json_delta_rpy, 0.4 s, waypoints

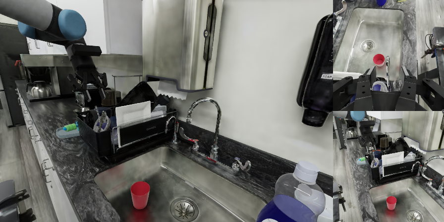R 463 136 304, 6 -57 -82, -100 -8 -1, 45. Camera 244 -462 434, 67 69 -29, 72 -69 4

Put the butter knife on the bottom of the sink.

{"arm": {"position": {"x": 5.3, "y": -21.1, "z": -52.7}, "rotation": {"roll": -0.2, "pitch": 0.4, "yaw": 0.0}, "grip": 0.52}}
